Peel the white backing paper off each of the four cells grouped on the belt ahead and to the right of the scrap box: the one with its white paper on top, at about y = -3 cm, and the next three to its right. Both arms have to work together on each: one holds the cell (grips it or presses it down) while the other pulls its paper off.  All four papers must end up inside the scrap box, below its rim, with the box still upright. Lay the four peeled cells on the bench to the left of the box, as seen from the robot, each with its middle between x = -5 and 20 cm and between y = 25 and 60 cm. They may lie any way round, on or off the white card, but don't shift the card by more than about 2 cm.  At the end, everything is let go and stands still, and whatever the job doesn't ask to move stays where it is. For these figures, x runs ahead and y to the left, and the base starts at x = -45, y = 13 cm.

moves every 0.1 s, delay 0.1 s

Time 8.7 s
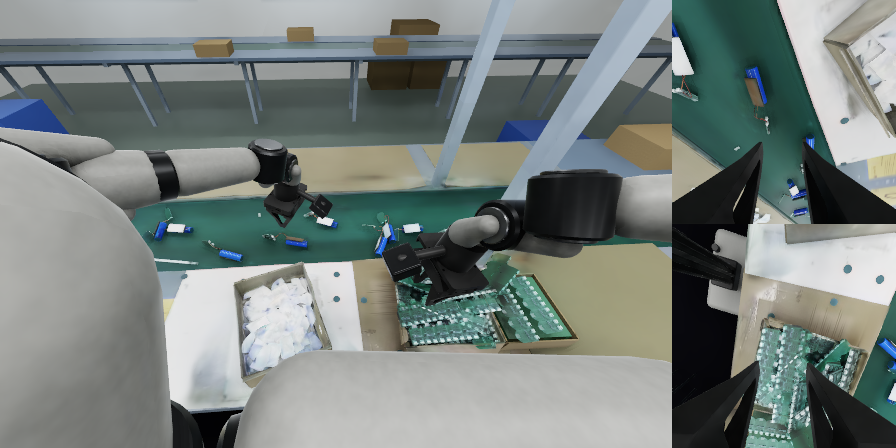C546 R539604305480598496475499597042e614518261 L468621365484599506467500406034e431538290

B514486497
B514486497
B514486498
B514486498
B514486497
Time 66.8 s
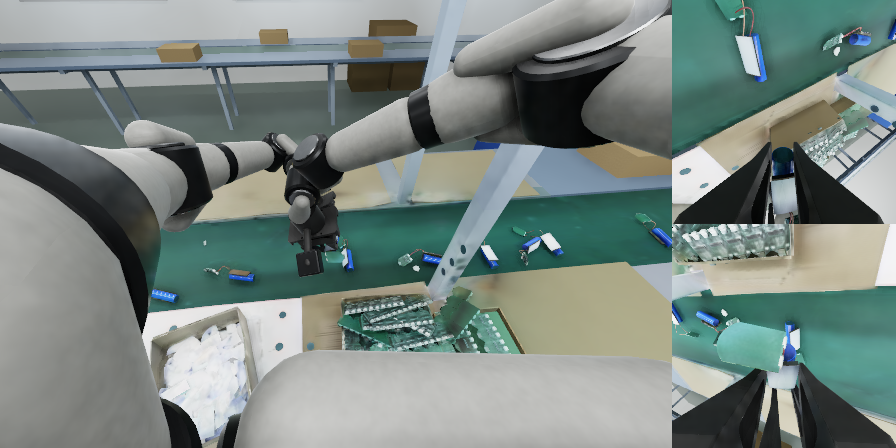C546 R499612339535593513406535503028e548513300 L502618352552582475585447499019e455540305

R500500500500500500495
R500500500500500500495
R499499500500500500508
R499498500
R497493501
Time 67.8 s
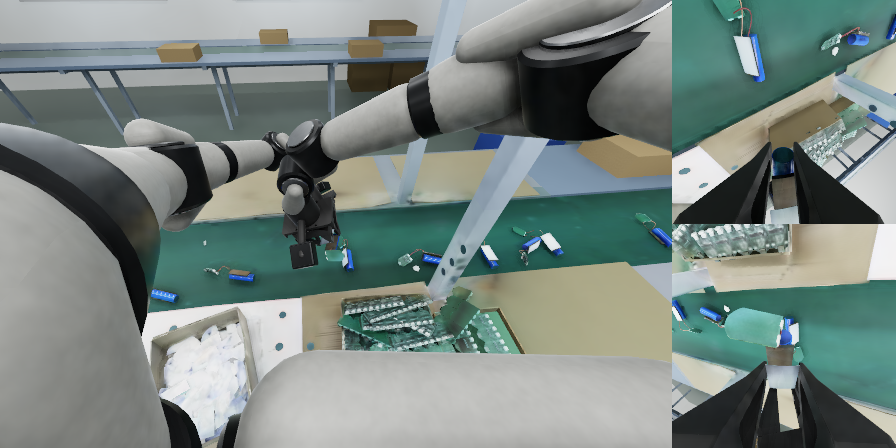C546 R497606340535593513406535504028e548511300 L502617353552582475584446499019e455539305

R497490501
R497492502
R499495501
R499496501
R499496500
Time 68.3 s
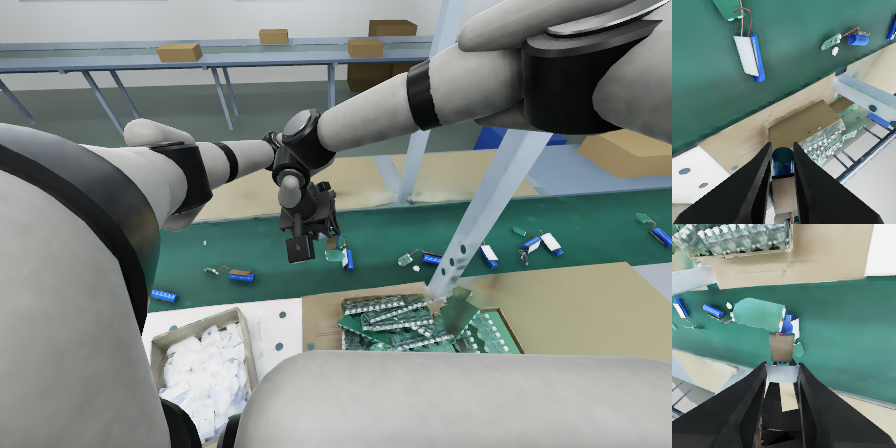C546 R496603340535593513407535504028e547510299 L502617353552582475584446499019e455539305

R499496500
R499496500
R499498500
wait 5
R500498499 L498500499
R500497497 L496500498
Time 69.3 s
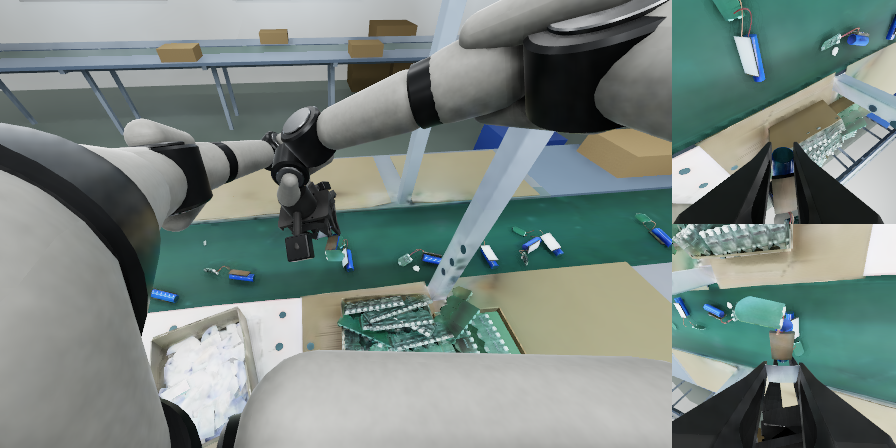C546 R496602340535593513406535504028e547509299 L502617353552582475584446499019e454539304

R499491490499501500500 L484501493
R498486482498502501500 L471501489e486485492
R496481476497503502500 L452501484500498501490e476479486
R497479474496504502500 L442497483501498502490
R491487471493506504500 L436493482502498502490
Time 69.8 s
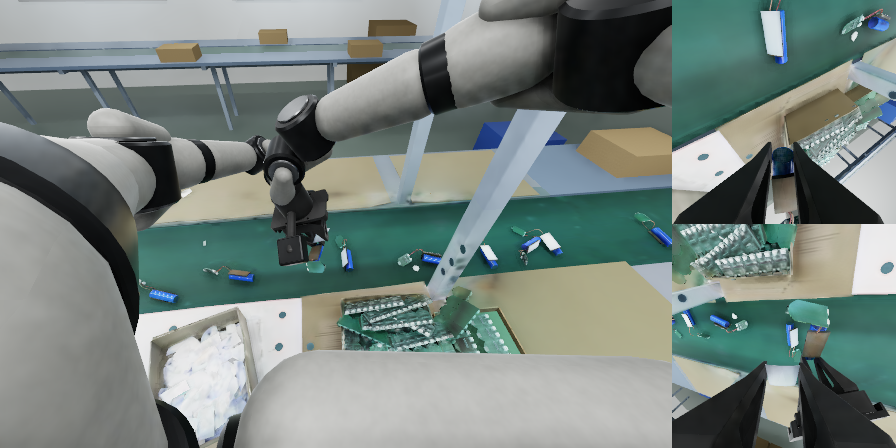C546 R494596331534594507406534504028e549505297 L490619346551582474585447499019e447535300

R484496469490507506500 L434497477
R474509463484510508500 L434498475502503503490
R466519458480512511500 L433501472503506504490
R460525454479511512500 L435501470505510506490
R455526453480510513500 L434500471507513508490e477478465
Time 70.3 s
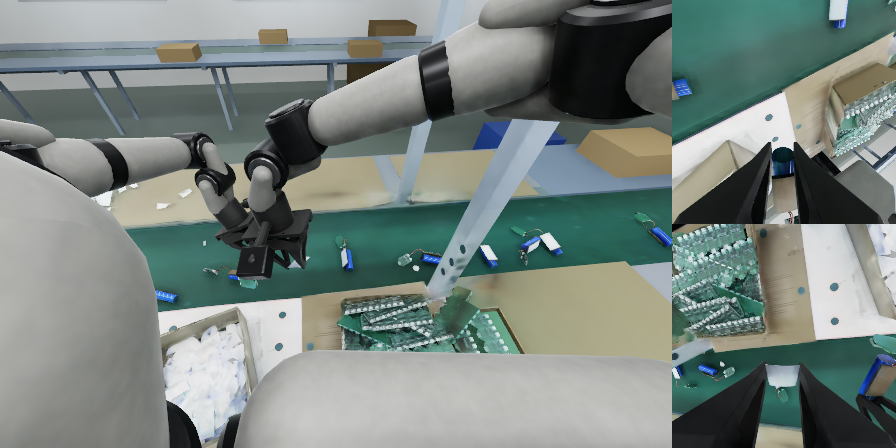C546 R482597313520596479403522512028e550509299 L457618337544586476587452489019e429529286

R453525453483509512500 L436499473509515508490e482473464
R454525452484508511500 L436497472509517509490
R456525451486505510500 L437494475511517509490
R458527452488504509500 L438495473511517508490
R459525454490503508500 L438497469510517508490
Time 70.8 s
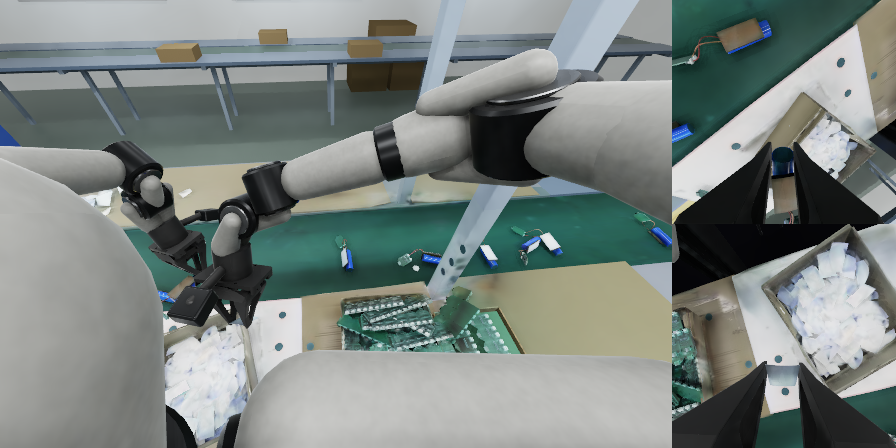C546 R459608291496588453402507521028e543526303 L425619324524595482584470454019e420518268

R460523456492502507500 L438497469509517509490
R470524465494501505500 L440497469510517508490
R478524473496501503500e485533494 L441497468510517508490
R487527486498501502500e491531495 L440498465509517508490
R495532492 L440499465510517508490
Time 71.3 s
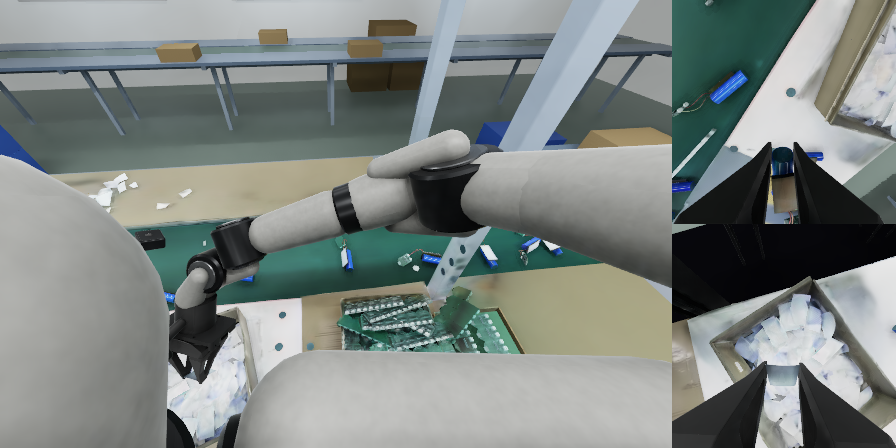C546 R443619275487581443403500523028e533541302 L396618311507600496565492424019e417511250

R499529496 L440503463509516508490
R498522496 L441506461508515508490
R497511496 L452516467507513506490
R498507497 L460525471506511505490
R498503498e502509499 L476539479502508503490
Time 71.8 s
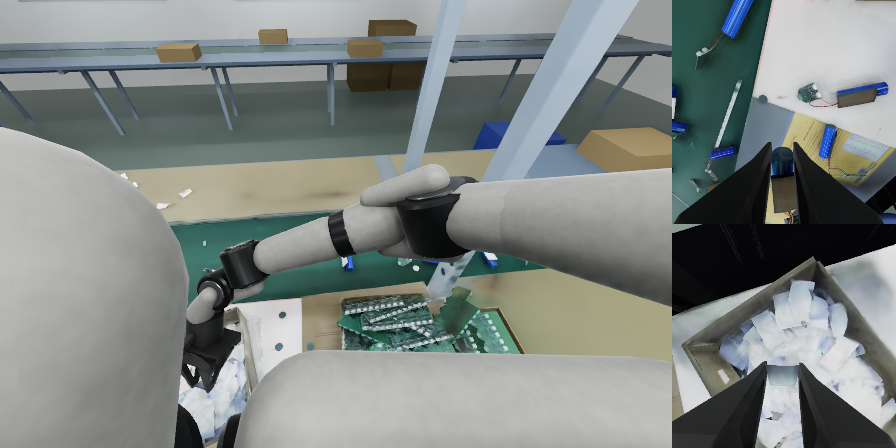C546 R443629274487581443403501524028e531549300 L367620297496599515540515410019e416512245

R499503498e503509500 L490548489500504501490
R500501498 L501551498
R501502500 L504549501
R500502500 L502539500
L501531499
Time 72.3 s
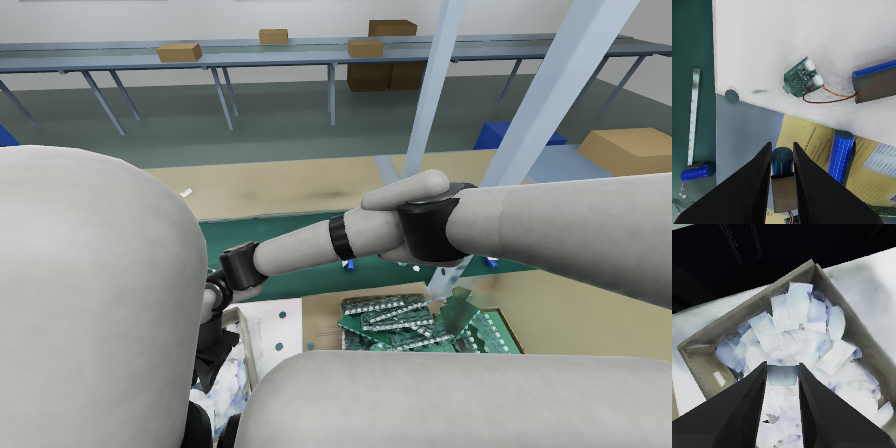C546 R442629274486581443403500524028e532550300 L362642292495599516534516407019e414527257

L500518500
L500509500
L499503500
Re503506500 L498500501
Re503505500
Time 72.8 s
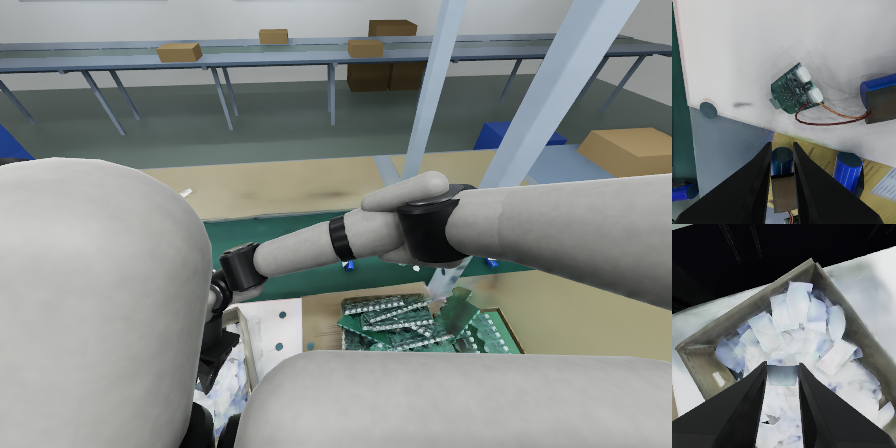C546 R442630274486581444403500524028e532551300 L363649292495599515534516407019e414534260

hold
hold
hold
hold
hold
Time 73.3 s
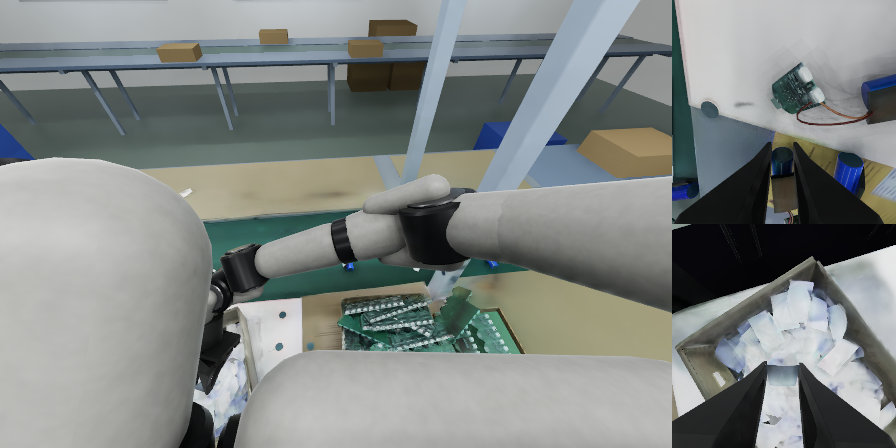C546 R443630274486581443403500524028e533552300 L363649292495599515534516408019e414534260

R500499500500499500515 L499500501501500501517
R500499500500500500515 L499499501501500501517
R500497500500500500509 L499497499500500500515
R500493500 L500495499
R501482502 L500481499
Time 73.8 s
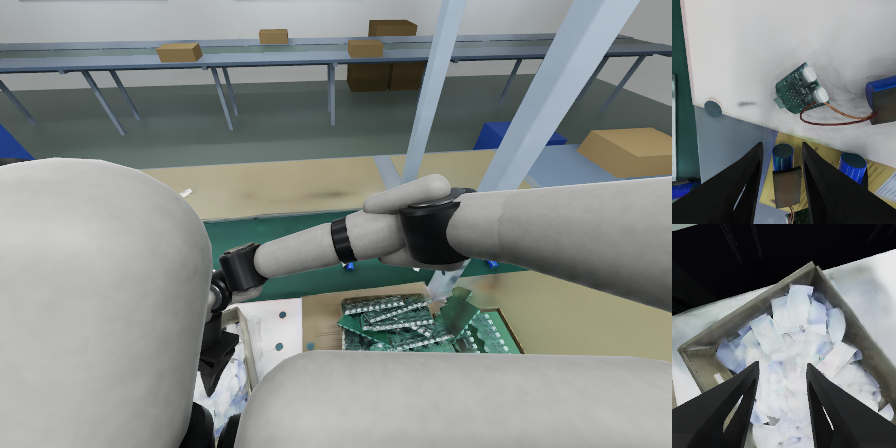C546 R442629273486581443403499523042e533551300 L362649292495598517534517408034e414533259

R502471503 L500468500
R505468503501503499500e514485508 L497453501500501502500
R510471503501506498500e519485508 L499447501
R521480503502513495500 L512454507501505501500
R527485505504519494500 L522463511501509501500
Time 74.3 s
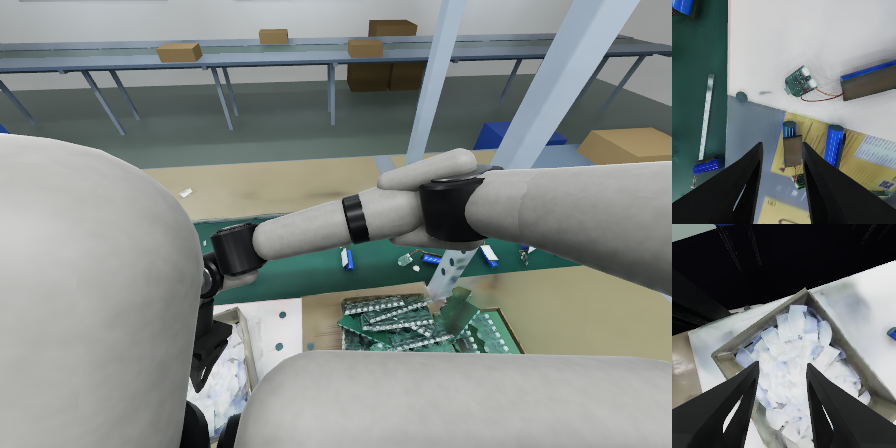C546 R444614272483581444404501530042e540545303 L365631293495599516532517407034e415520252

R539488505505522494500 L539479516500514500500
R547488507505524494500 L550489522501517500500
R561492508505523495500 L557496525500520500500
R569495510505521496500e569489494 L559497526500521501500
R578502510504519496500e577487484 L558497527501521501500
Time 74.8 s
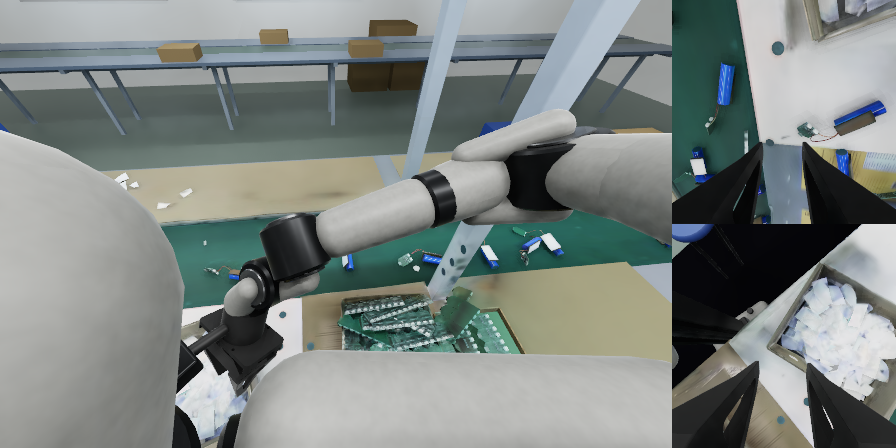C546 R466607272472586458422505563042e562536304 L388624302500599517504517402034e417510244

R583507508504517497500 L561499527501521500500
R570506508504513497500 L562500527500521500500
R553503511504510499500 L563499527500521500500
R528501507503505500500 L563499527500522500500
R516502502501503499500 L562500526500522500500
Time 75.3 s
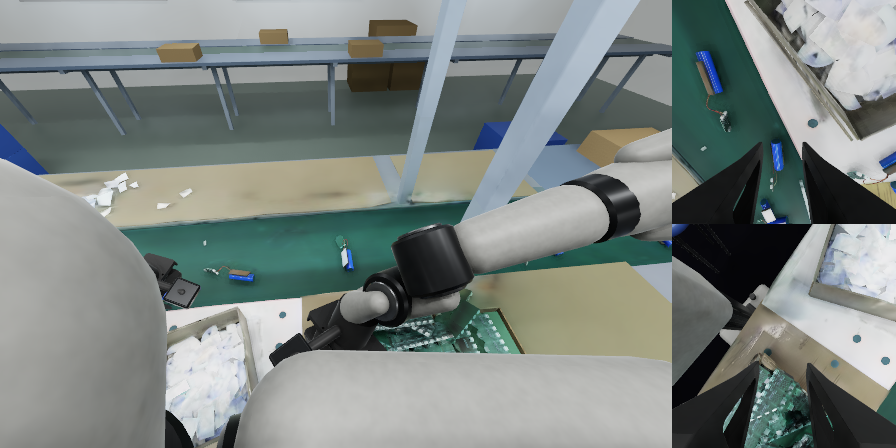C546 R499609274467589469438504579042e592527292 L420623315507598516468518407034e417511247

R504501502 L563500526500521501500
R502501501e496486498 L563499527501521501500
Re493484500 L564498529501522500500
R501501503 L563498529501522500500
R501501501 L565499528500523500500e505519536
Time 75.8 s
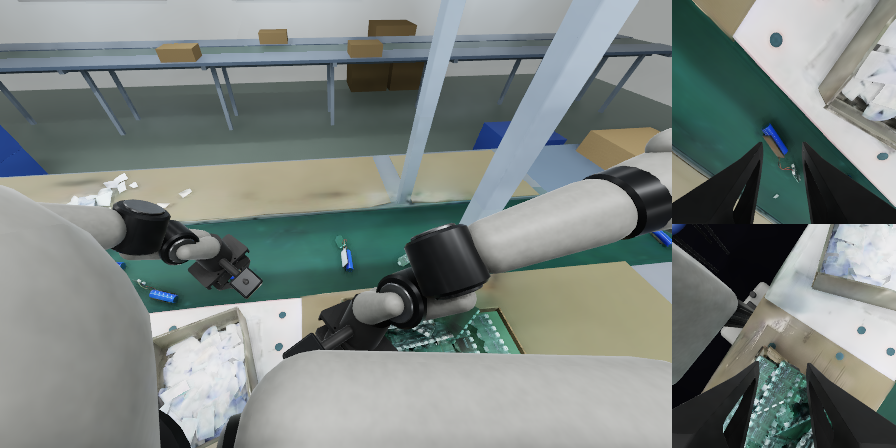C546 R501608274467590470439504579042e594522290 L450624327511599513437517425034e419515261

R501502499 L565500526500523500500e508521538
R501502499 L566503522499522499500
Re494488500 L565507517498522500500
Re493486500 L563501526500522500500
R500499502 L565500525500523500500
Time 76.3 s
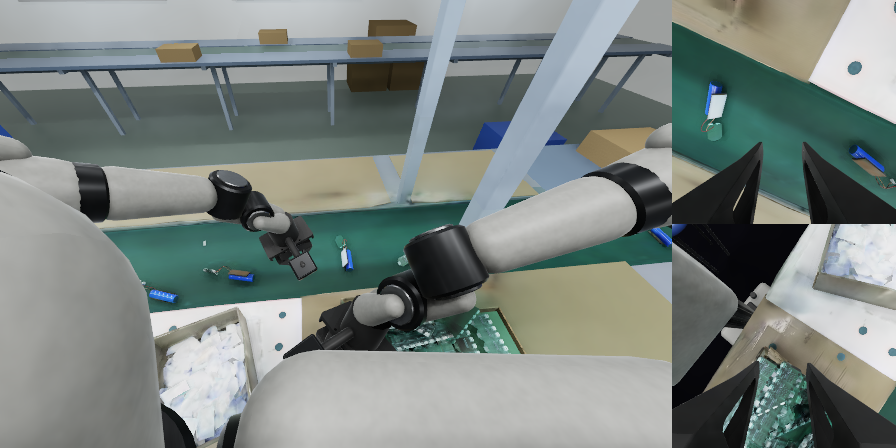C546 R501609274467589470439504579042e593520290 L483623340516598508413518454034e426525280

L562503522500521500500
L560504520500520500500
L547510515500516500500
Re493488499 L537516512500512500500
Re493487499 L520527504499507500500
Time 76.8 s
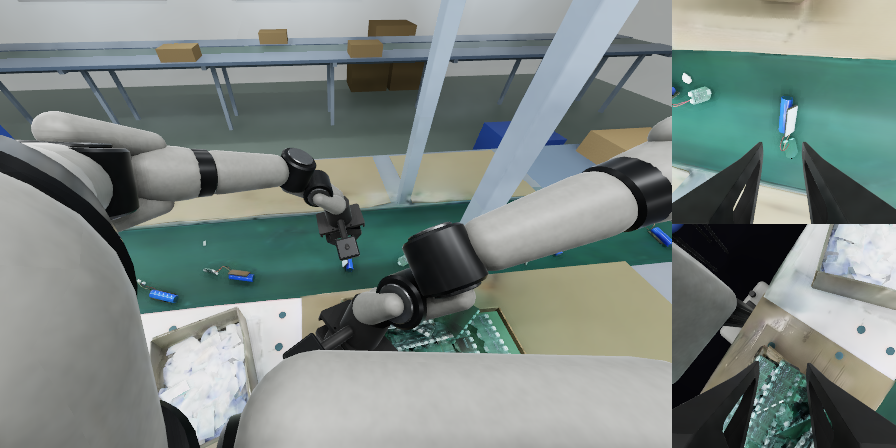C546 R501609274467589470439504579042e592518290 L510624351518598504403518485034e442535297

L510533501499503500500
L505532498
L502528498
L503517499
Re493489499 L502509499
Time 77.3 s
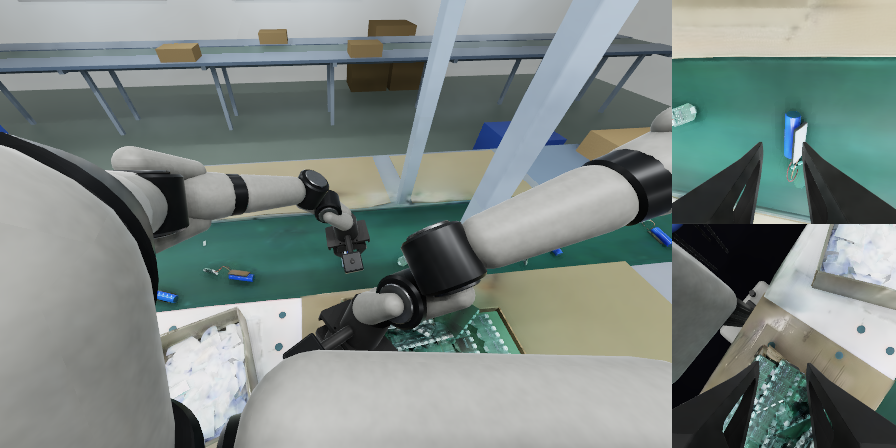C546 R501609274467590471439504579042e590516290 L513639352517598502402517488034e448545301

Re494489499 L502502501
hold
hold
hold
hold
L500500499499501501500
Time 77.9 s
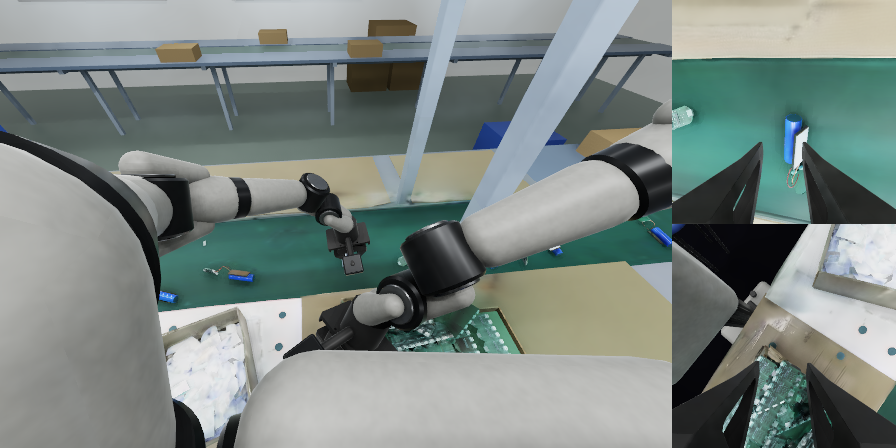C546 R501609274467590470439504579042e589514290 L513640352518598502402518489034e449546301

hold
L499501497497501505500
L498502495494501509500
L500508494493502509500
L502513494494502508500
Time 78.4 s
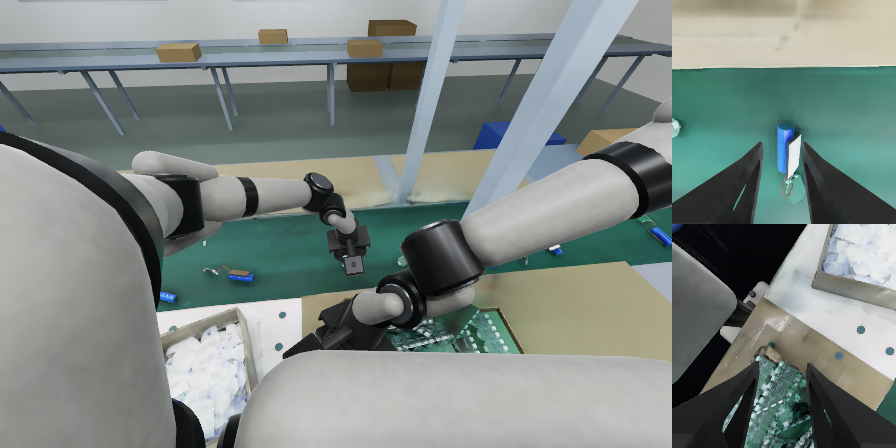C546 R501609274467590471439504579042e588513290 L512642350509599496401509489034e452547302

L502519496496501506500
L502525495496501503500
L501524496
L501520497
L503511498
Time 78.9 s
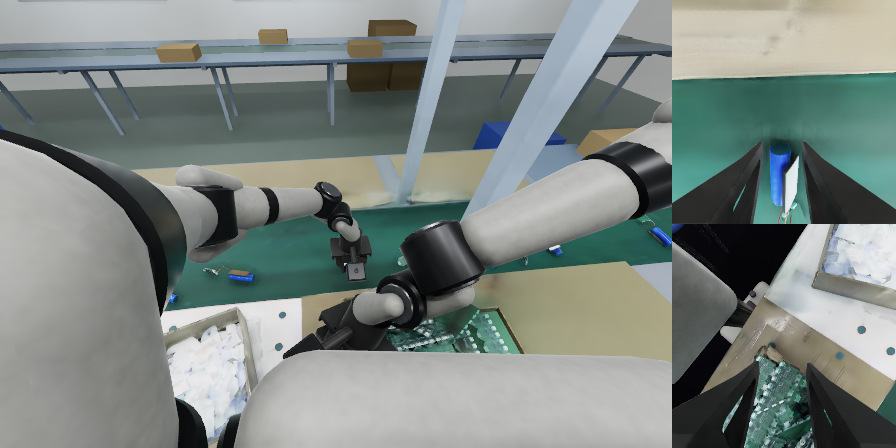C546 R501609274467590470439504579042e588513290 L512651350502600491400501490034e460552304

L502505499
hold
hold
hold
hold
L501500499500500500466
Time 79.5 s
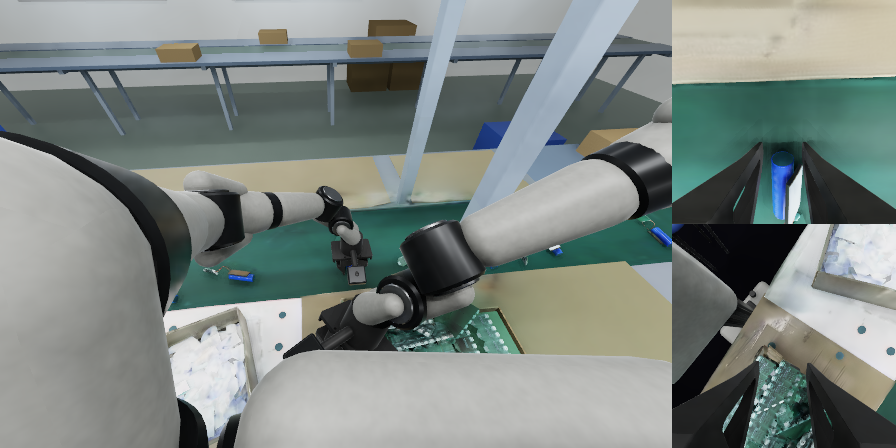C546 R501609274467590470439504579042e588513290 L512653349502600491400501491034e461554304

L501501500500500500465
L500501500500500500480
L500500500500500500482
L500500499500500500482
L500500499500500500482
L499498500
L500495500
L500481500
L498470501
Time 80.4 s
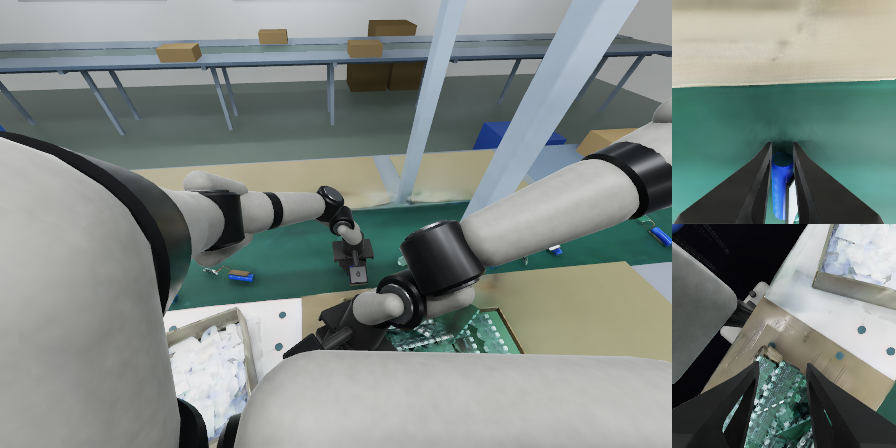C546 R501609274467590470439504579042e588513290 L514652348503599490400502491019e460553304

Re496493499 L496451506
Re495492499 L494441506
L493438505499494502490
L492440505497489502490
R500499503500499501500 L490455504493479503490
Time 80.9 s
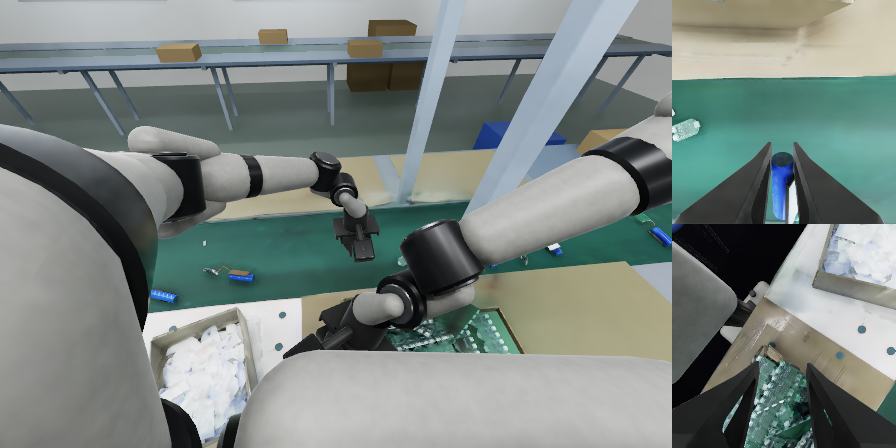C546 R501609274467590470439504579042e587511290 L514628348504599487401502486019e453540303

R500498507501497501500 L490467503490471503490
R501495518504492501500e495485494 L489482502486465502490
R501492528506488501500e495481493 L490491501484462502490
R501488540511486502500 L491496502483461502490
R499485545513484503500 L490498502483460502490
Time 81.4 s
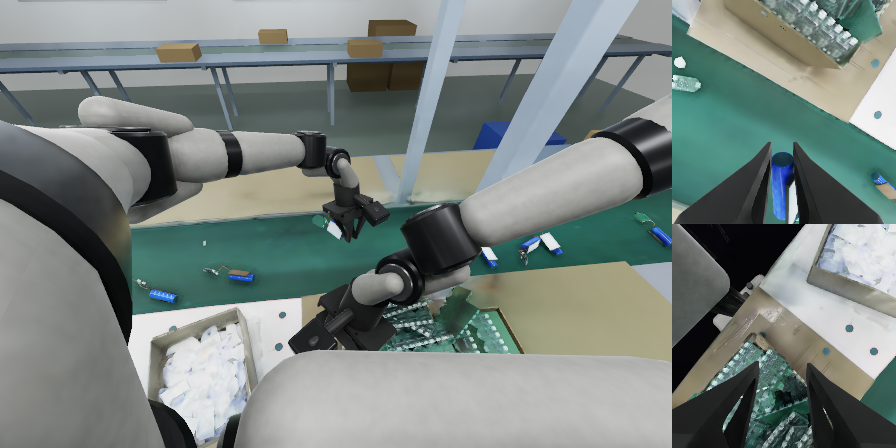C546 R501607282468590471429498571042e586507288 L511616349513594468425489435019e449533301

R500483550517486502500 L491499502483460502490
R501484552520488501500 L492500501482460502490
R500483550524492498500 L493499502483460501490
R499483551527495496500 L494499503483460501490
R497482551532497492500e483484496 L493500503483460502490
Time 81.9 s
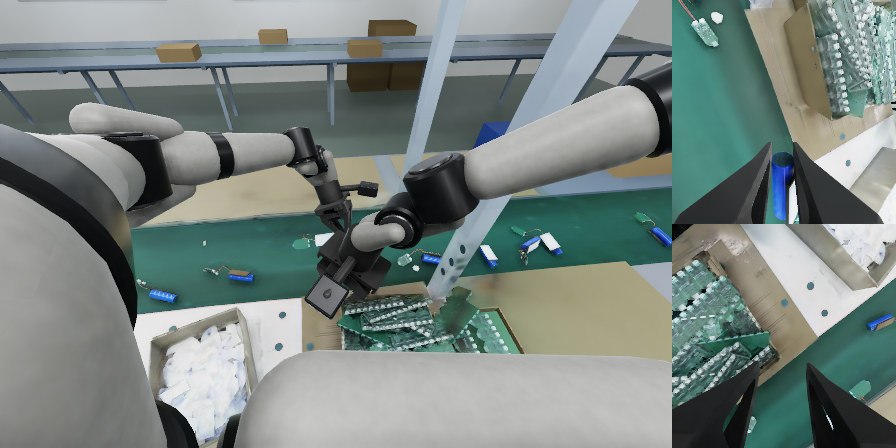C546 R502600307472596498417477550042e584500285 L508615350538583458485461409019e447535301

R497482550534499489500e476485500 L495500504483460502490
R496486542531500488500 L495500504483460501490
R495492537529501487500 L494500504483460501490
R496507527521502489500 L494502502483463501490
R494515521515501492500 L494503501484466501490
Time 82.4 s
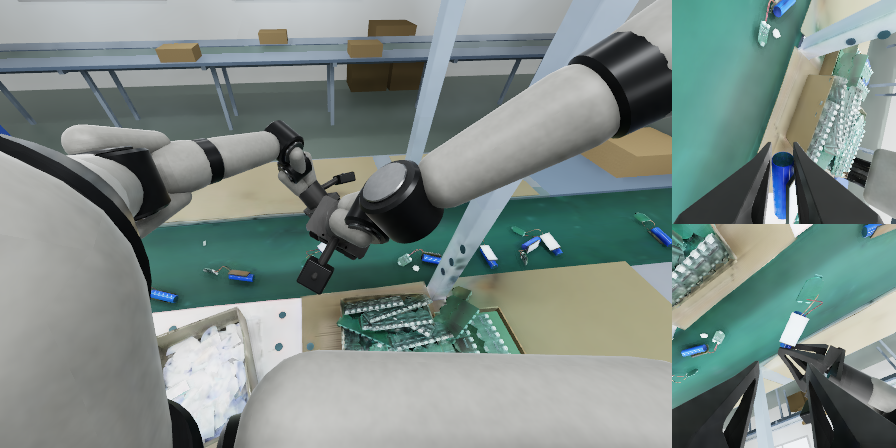C546 R502594331492587549412471538042e570495286 L507614352562573472546437437019e444539300

R495521512508500495500 L495503500488475501490
R495523505503500497500 L495504499491482501490
R496515503 L496502500495490501490
R498509502 L496500500498496500490
R500504501 L497499500
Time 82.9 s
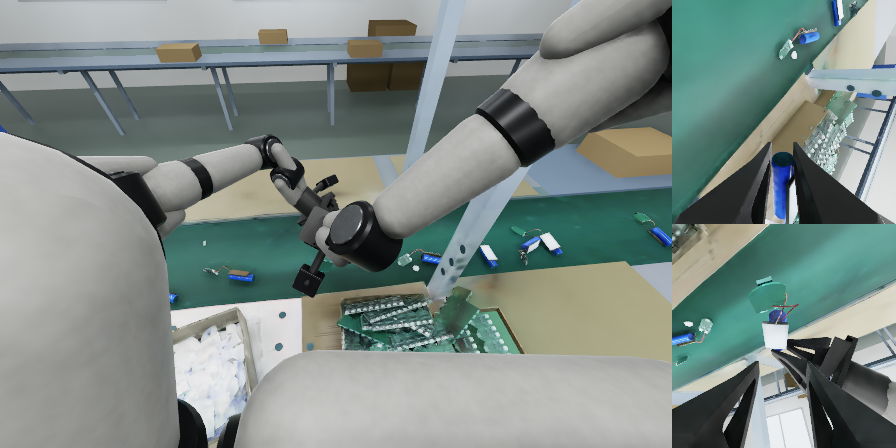C546 R500601336499581558411473536042e559500293 L506615353569570483563430467019e441545298

R501502500 L498498500
hold
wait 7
R501502501
R502503502
R503508505500502500500
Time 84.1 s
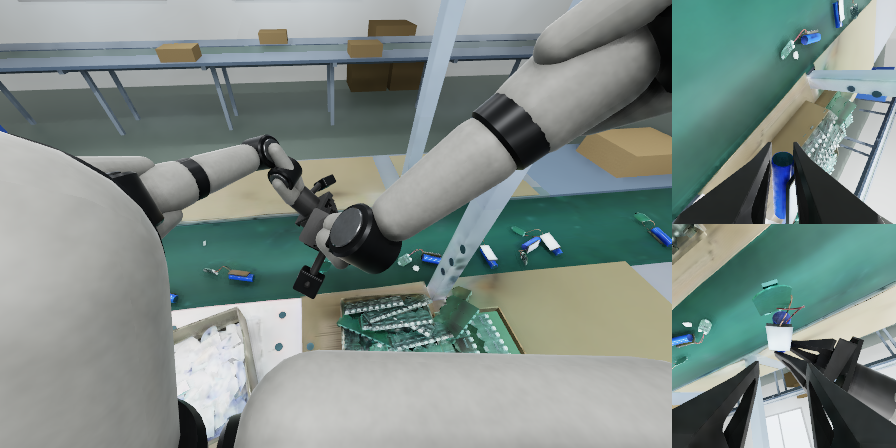C546 R500602336499581559411473536042e558501293 L505615353569570484564430469019e440545298

R503513506
R500519504
R497521503
R495518502
R495516501
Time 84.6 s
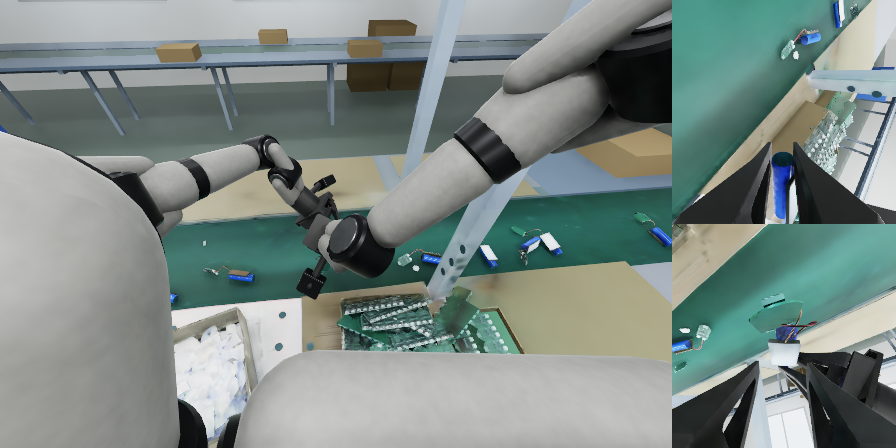C546 R501609339500581559411473538042e557506296 L505615353569570484564430469019e440545298

R496510501
R498506500
R499502500
hold
hold
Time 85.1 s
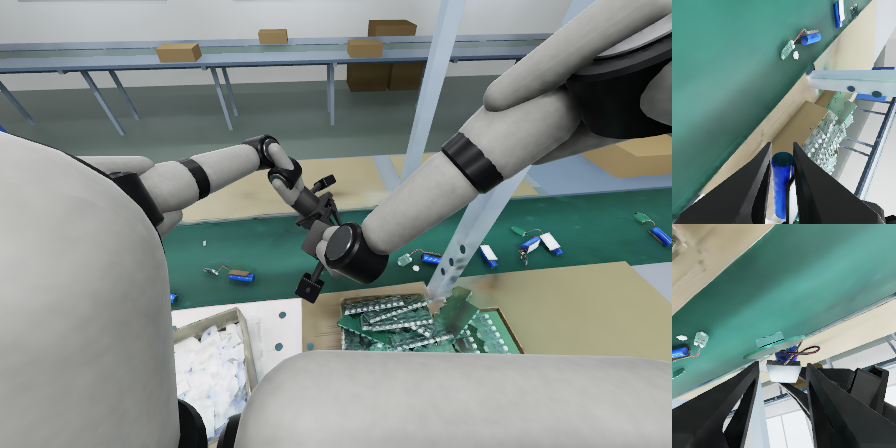C546 R500613339500581558411473537042e555510298 L505615353569570484564430469019e440545298

hold
R500500500500501500495
R500500500500501500495
R499500500499500500495
R500500500499500500495
R500500500500501500495
R499500499500500500495
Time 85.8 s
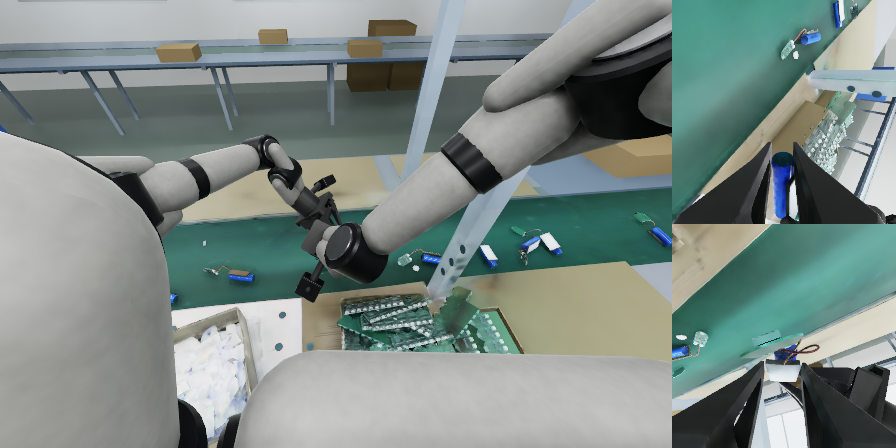C546 R500613340500581559412473538032e555510298 L505615353569570484564430469019e440545298

R499500499499500500495
R500500499499500500495
R500500500500500500495
R499500500500500500495
R500500500500500500495
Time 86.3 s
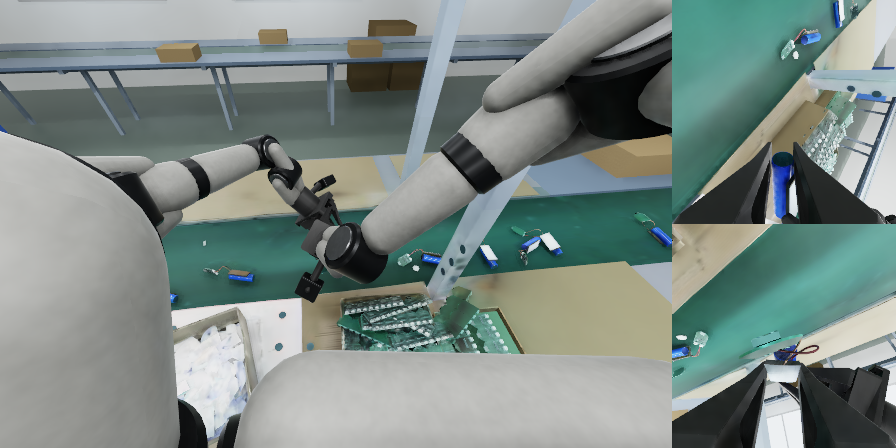C546 R500613340500581559412473538028e555510298 L505615353569570484564430469019e440545298

R500499500500500500508
R500498499
R501493498
R502488497
R503483496
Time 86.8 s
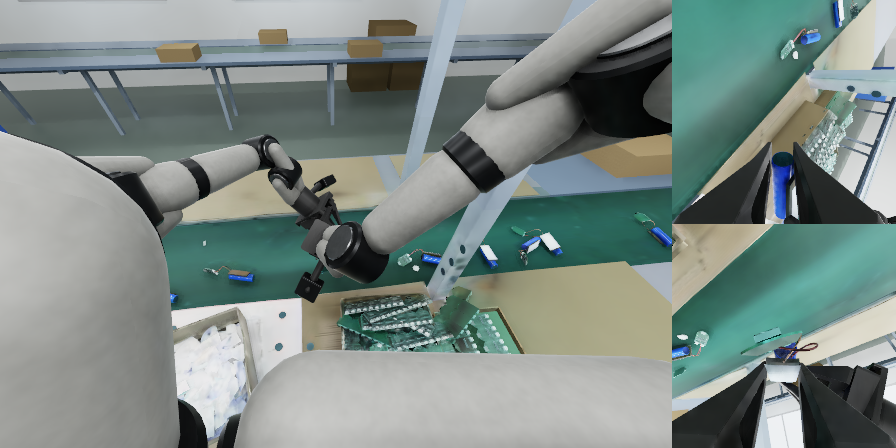C546 R500612339500581559412473538028e556509298 L506615353569570484564430469019e440545298

R504481495
R504482496
R504485498
R503490499
R502495499
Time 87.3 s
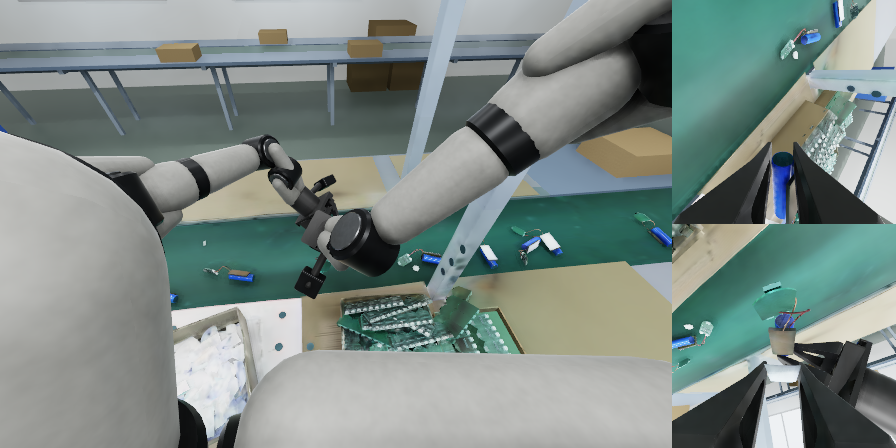C546 R501604337500581559412472538028e558503294 L506615353569570484564430469019e440545298

R501498499
hold
hold
hold
hold
hold
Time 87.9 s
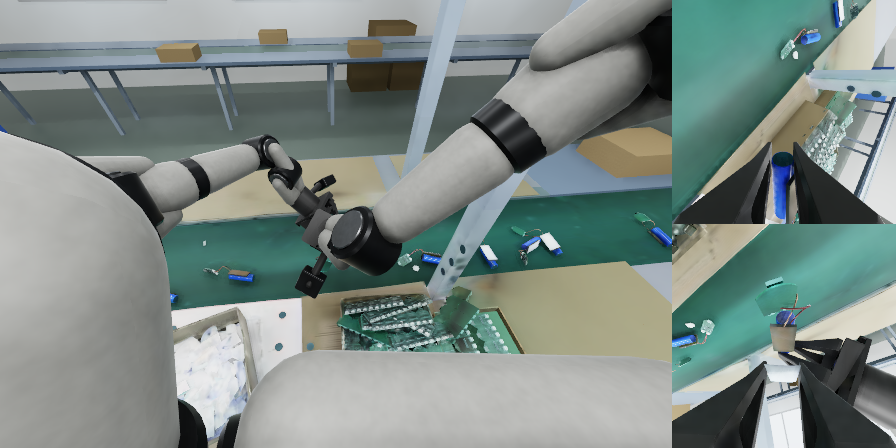C546 R501603337500581559412472538028e559502294 L506615353569570484564430469019e440545297

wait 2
L499500499
L497500497
L488501488
L480501480
L466503468
L458503460
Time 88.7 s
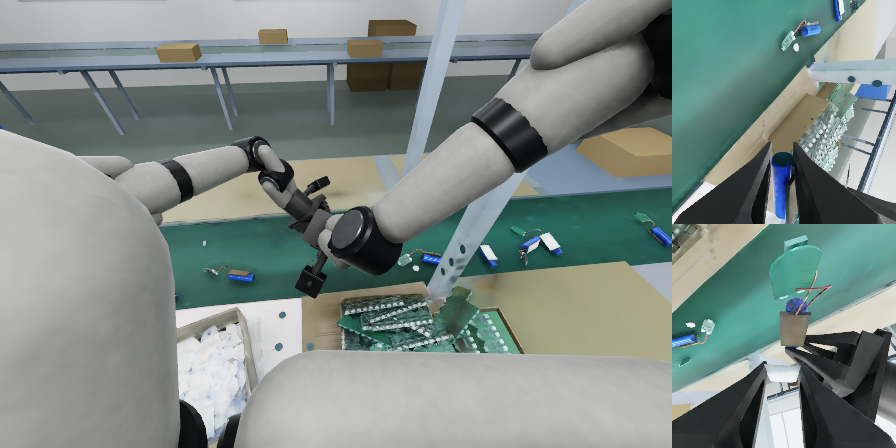C546 R501603337500581559412473538028e559502294 L500614348569570484564430467019e434542293

L452503455499500501490
L450502454
L450502453502504502490
L450502453504508503490
R499500499 L451501453508515504490
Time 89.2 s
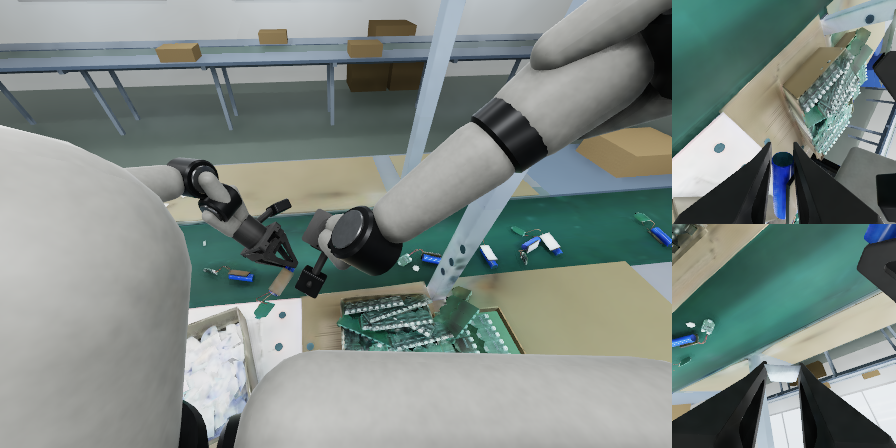C546 R501603337500581559412473538028e559502294 L477615326567572482563432462019e419531273

R498500499499501500500 L451500452510519505490
R490502492496502501500 L451499452511522506490
R483504486493503502500 L451498454512523507490
R470510474487505504500 L452498454512523507490
R462513466482507505500 L452498453512523506490
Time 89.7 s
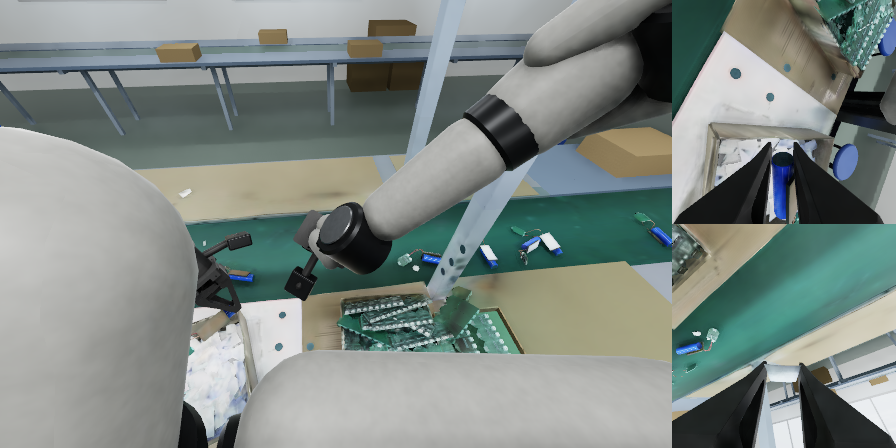C546 R497603333501585552414474543028e557503295 L452616303551582475547449428019e415515252

R453514461479507506500 L452498453512524506490
R452515458478507506500 L452498453512523507490
R451516456478507507500 L453498453512523507490
R450516454478506508500e483545515 L452498453513523507490
R450515456478505509500e484547512 L450499453513523507490
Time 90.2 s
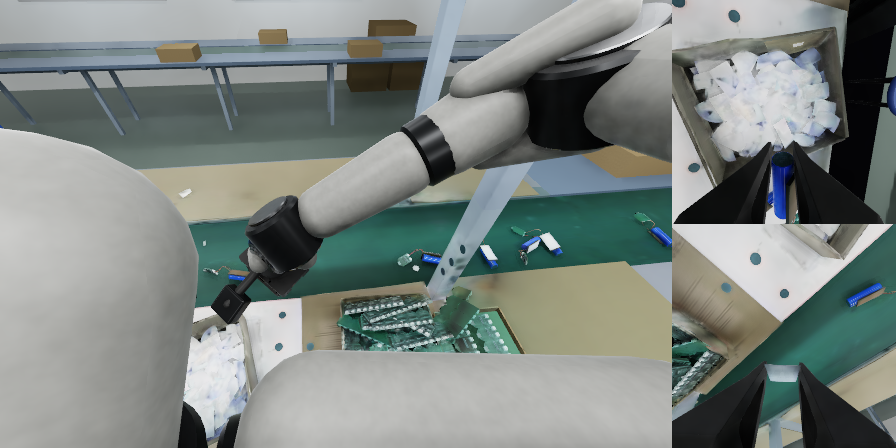C546 R473609313494598518423484561028e549517301 L428616280531593478512473404019e421502233

R450515455478504510500 L450499453512523507490
R451514456478502510500 L453504455512522507490
R450513454478501510500 L455508456512521507490
R457512461482500509500 L465519463509518505490
R463512467485500508500 L472527472507515504490
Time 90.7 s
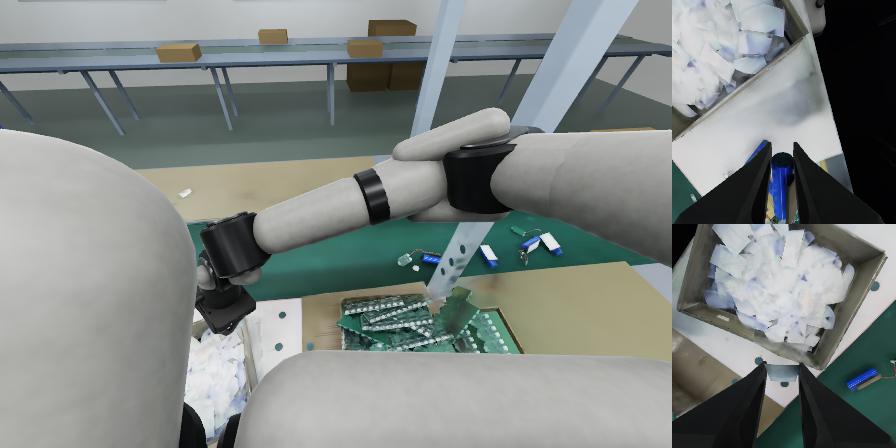C546 R449616294478596483428495569028e541537304 L403619258512599492475495403019e425499227

R476519478490500505500 L486540485505511501490
R487527487494500502500 L494547492502505500490
R495530493 L501549497
R497528499e498522495 L504548498
R498519498e500517496 L505540498
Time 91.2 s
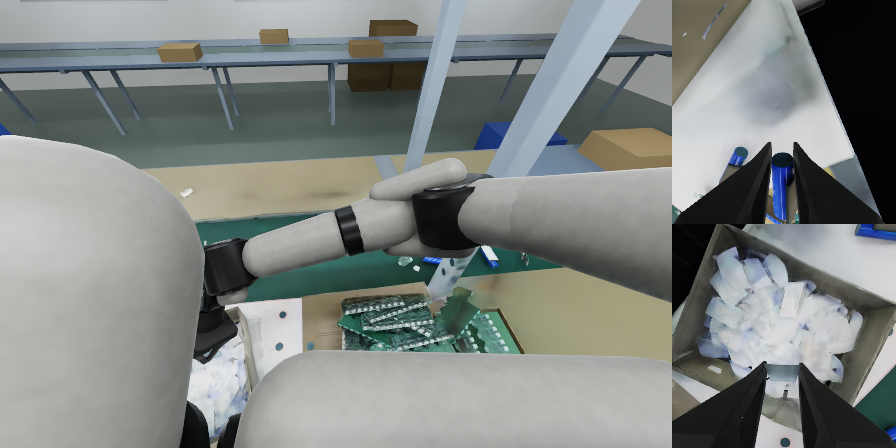C546 R440626286472592471428500570028e536549302 L395638253508600499463502407019e418510238

R499513497 L505532496
R499506497 L503519497
R499503499 L501510496
R500503499 L500504498
R500503499 L499502498
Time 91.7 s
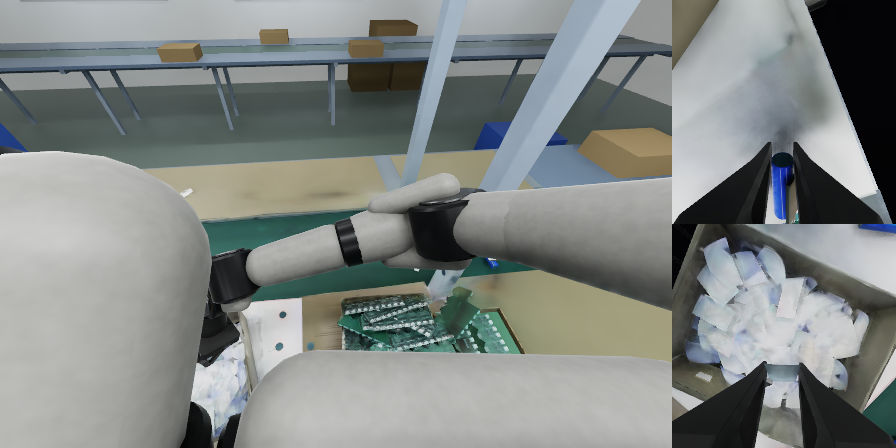C546 R440630286471591471429500570028e536553301 L396649252509600497463501407019e415519246

R500503499
R500503499
hold
hold
hold
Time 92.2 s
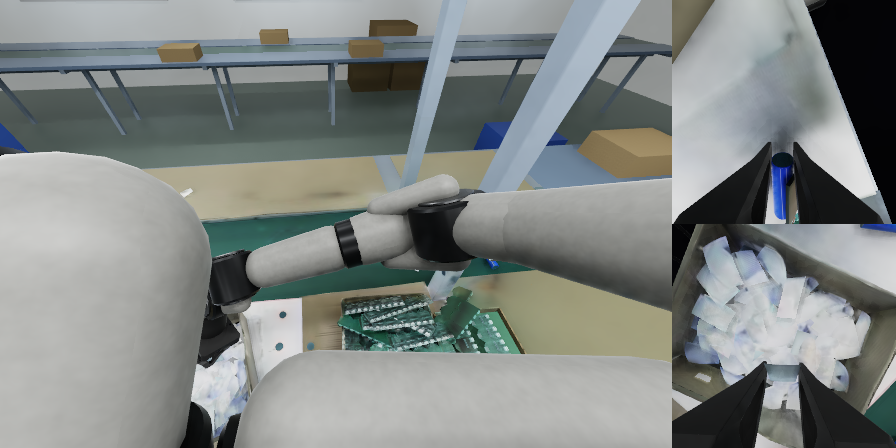C546 R440631286472591471428500570028e535553301 L396649252509600497463501407019e415519247

hold
R500500500500500500514 L500500499500500500517
R500499500500500500514 L500499499500500500517
R500498500500500500509 L500498499500500500515
R500497500 L500496500
R500487501 L501485500
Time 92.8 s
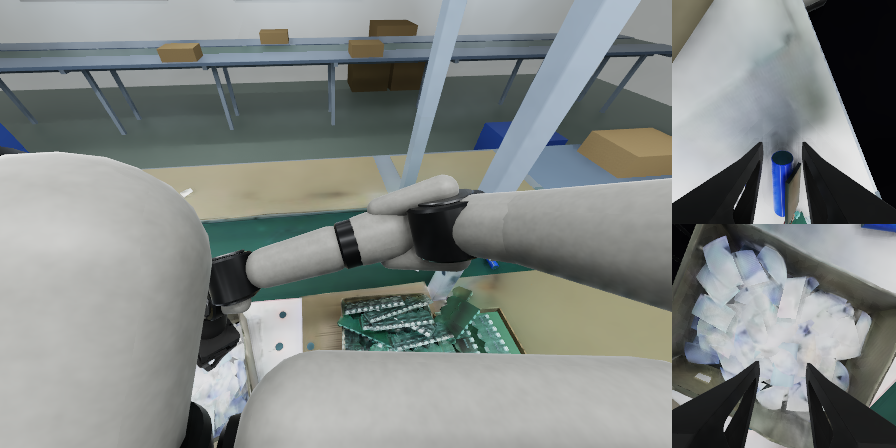C546 R440631286472591471428500570041e535552301 L396649252509600497463501407034e415518246

R500477501 L500474500
R500463502 L499459503
R502458503 L498450505
R502455503 L496447516
R502455503 L493448526
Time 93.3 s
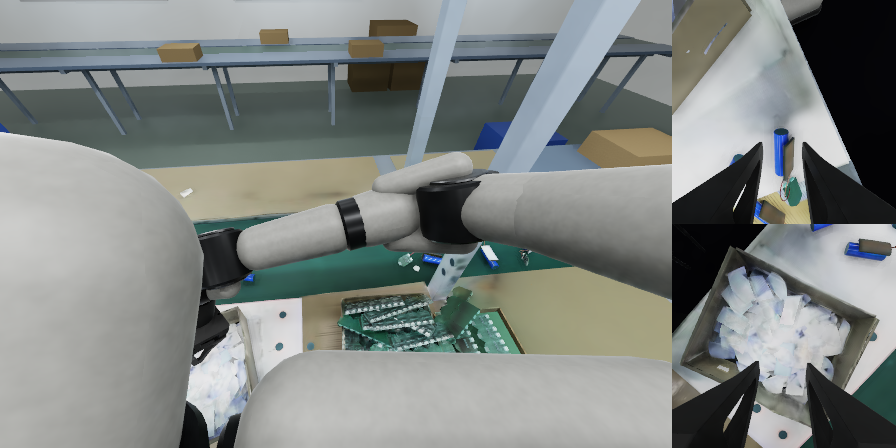C546 R439615285471591471428499569042e537546303 L397633252510599496463499407034e419507236

R503464503 L495459530
R503472503e505490503 L497470529
R504484503e504496502 L499484517
R501491503 L500492510
R502497503 L502497502
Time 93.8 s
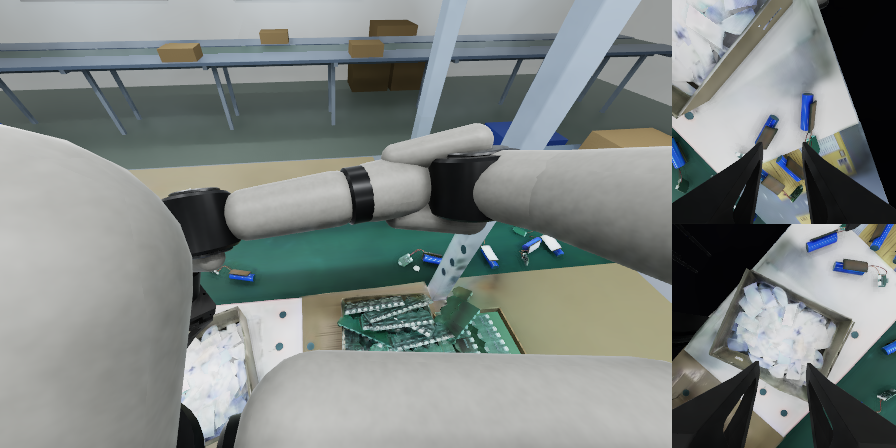C546 R439601285471591470427499569042e538540304 L394618264508600497463501407034e423501228

R501497502 L502497501
R501497502 L502498501
R501497502 L502498501
R501497502 L502498501
R500498501 L501498501
